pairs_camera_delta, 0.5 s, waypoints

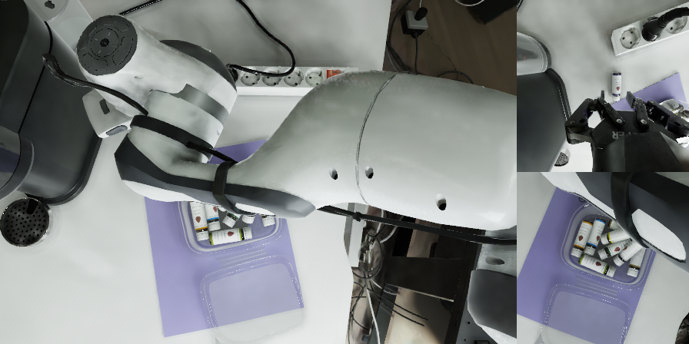R -159 -84 778, 0 15 99, 93 35 -6, 56. Camera 798, 0 -20 -98

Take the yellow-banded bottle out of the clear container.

position x=+60 y=+48 z=-63 rotation rx=-2.1 ry=+2.5 rz=+13.7
